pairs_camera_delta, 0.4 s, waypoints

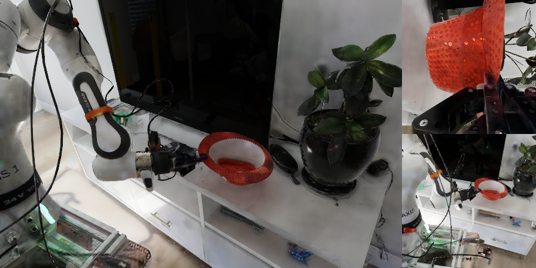R 9 78 864, 99 -11 12, -2 -80 -60, 5. Camera 685, -8 -84 -54

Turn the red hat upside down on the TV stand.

position x=+7 y=+28 z=+18 rotation rx=-3.4 ry=+0.4 rz=-0.7 grip=-5
